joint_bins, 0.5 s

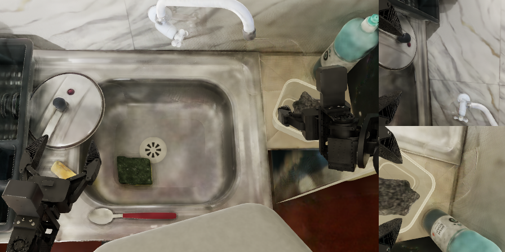R joints -7 -42 2 -124 -88 72 -59, 459 -309 219, 62 -11 -78, 6 -98 18, 92. L joints 47 8 8 -148 10 25 -4, 369 232 269, 94 -13 -30, -14 -99 0, 92. Camera 150 15 992, 31 -5 -95, -2 -100 4

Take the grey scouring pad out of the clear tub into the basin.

121 104 137 135 118 123 148 255 128 128 128 128 128 128 128 255
